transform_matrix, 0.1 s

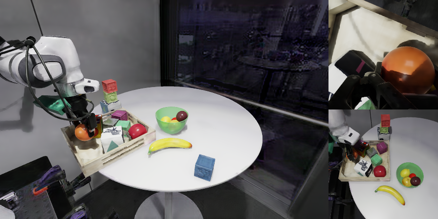R 328 106 74, 0 -1 -100, -29 96 -1, 66. Camera 194 -491 457, 60 64 -47, 73 -69 -1
matrix: -0.956 -0.293 0.003 0.328 -0.293 0.956 -0.013 0.106 0.001 -0.013 -1.000 0.074; gripper: 0.066

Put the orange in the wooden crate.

matrix: -0.959 -0.282 0.001 0.328 -0.282 0.959 0.000 0.112 -0.001 0.000 -1.000 0.053; gripper: 0.048
